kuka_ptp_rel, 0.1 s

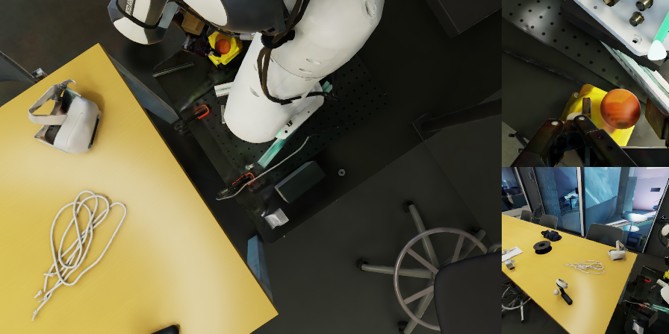R joints -56 -9 -19 -166 -16 123 -5, 17 -185 125, -34 47 -82, 82 57 -1, 58. Camera 129 131 997, -1 -2 -100, -85 53 0

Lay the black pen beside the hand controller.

PTP_REL {A1 0.95, A2 -0.84, A3 0.71, A4 0.54, A5 0.45, A6 0.26, A7 -1.65}
